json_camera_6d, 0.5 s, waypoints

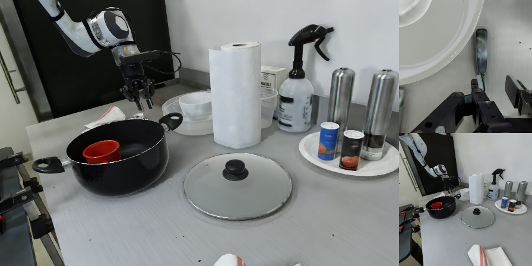R -193 -93 939, 33 94 13, -76 34 -56, 32. Camera 384, -10 -90 -43
{"arm": {"position": [-0.193, -0.093, 0.939], "rotation": [0.565, -0.082, -0.821, -0.758, 0.343, -0.555], "gripper": 0.032}}

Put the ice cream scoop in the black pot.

{"arm": {"position": [-0.164, -0.029, 0.950], "rotation": [0.571, -0.101, -0.815, -0.746, 0.351, -0.566], "gripper": 0.032}}
